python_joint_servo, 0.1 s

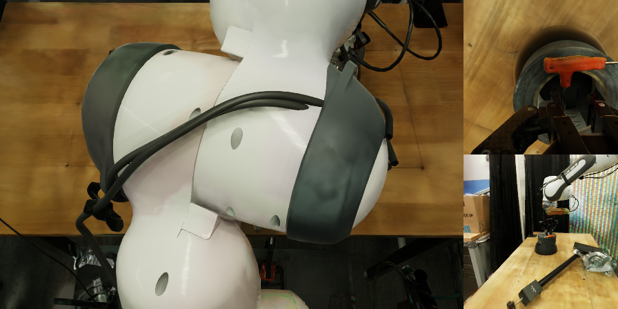R joints 13 13 -33 -115 9 128 26, 568 -188 128, 3 -2 -100, 78 62 1, 21. Camera 3 -22 817, 41 3 -91, 7 -100 0
arm.servo_j([0.233, 0.225, -0.580, -2.009, 0.165, 2.234, 0.462])
arm.gripper.move(0.021)

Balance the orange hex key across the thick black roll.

arm.servo_j([0.233, 0.219, -0.583, -1.988, 0.160, 2.205, 0.468])
